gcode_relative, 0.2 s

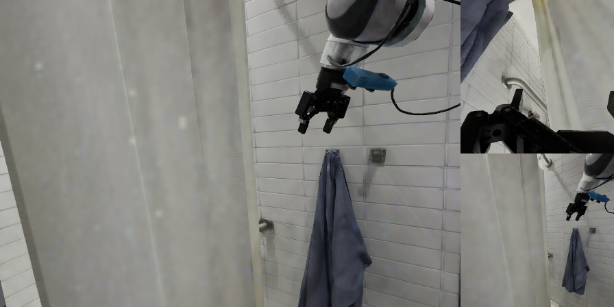R 518 -31 863, 41 9 -91, -3 100 8, 84. Camera 73 420 901, 90 -41 -12, -42 -90 -9

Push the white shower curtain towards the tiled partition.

G91 G1 X44.7 Y-11.4 Z9.2 A-0.9 B-6.7 C0.9 S84.4
